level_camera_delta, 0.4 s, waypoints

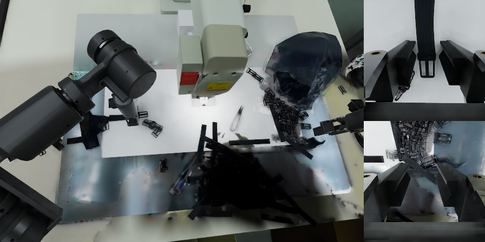R 462 511 135, -1 100 3, 100 1 6, 33. L -97 626 208, 0 100 0, -12 0 99, 29. Camera 640, 9 95 29, 100 -9 0

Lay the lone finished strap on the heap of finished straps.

R500498501500500500502 L500500500500500500494
